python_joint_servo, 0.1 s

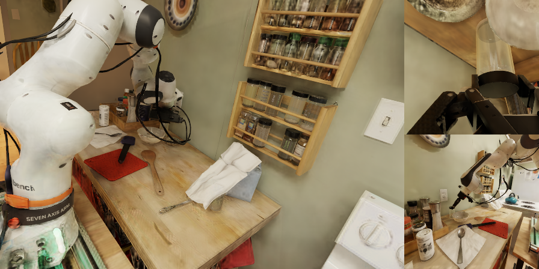R joints 19 32 19 -112 49 181 -66, 622 395 102, 41 44 -80, -73 68 0, 50. Camera -83 -518 522, 69 62 -37, 71 -68 19
arm.servo_j([0.328, 0.560, 0.327, -1.953, 0.851, 3.152, -1.157])
arm.gripper.move(0.050)

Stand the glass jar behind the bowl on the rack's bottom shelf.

arm.servo_j([0.342, 0.561, 0.309, -1.951, 0.840, 3.144, -1.141])
arm.gripper.move(0.010)
